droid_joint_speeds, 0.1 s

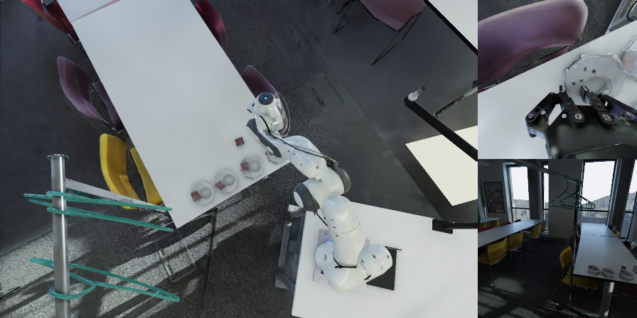R joints -53 64 1 -60 -1 124 -71, 476 -621 31, 0 -4 -100, -33 94 -4, 36. Camera 469 -36 1442, 6 -25 -97, -98 -22 0

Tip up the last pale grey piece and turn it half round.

[0.01, -0.02, -0.01, -0.03, -0.01, 0.00, 0.05, 0.99]
